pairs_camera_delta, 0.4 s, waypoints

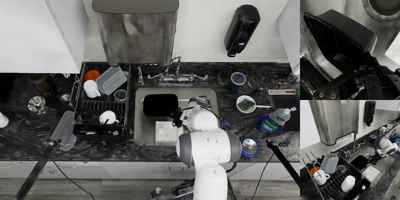R 133 96 1463, -56 -16 81, 8 97 24, 5. Camera 1330, 0 -45 -89

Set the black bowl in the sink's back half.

position x=+1 y=+12 z=+46 rotation rx=-3.6 ry=-1.8 rz=+3.0 grip=-5
